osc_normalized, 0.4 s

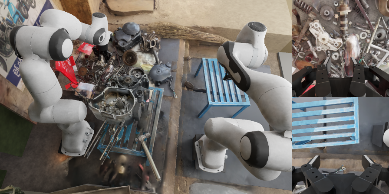R 333 -391 318, 0 1 -100, -100 -1 0, 85. L 470 328 111, -20 6 -98, -30 -96 0, 41. Camera -282 -17 1219, 42 3 -91, 11 -99 2

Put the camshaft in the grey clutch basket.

[0.000, 0.000, 0.000, 0.000, 0.000, 0.000, -1.00, 0.262, -0.126, 0.000, 0.000, 0.000, 0.000, 0.04]
